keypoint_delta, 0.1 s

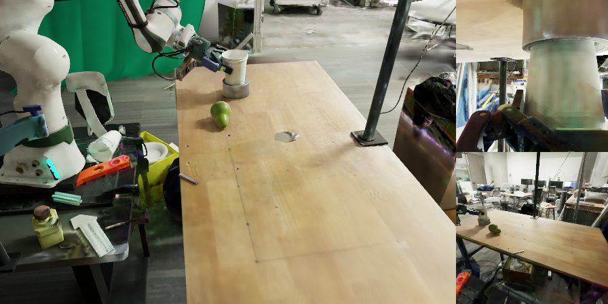R 28 511 1195, 89 35 -30, 31 1 95, 79. Camera 612, 0 59 81, 100 0 0

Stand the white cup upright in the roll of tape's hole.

R506520506498498495501497504
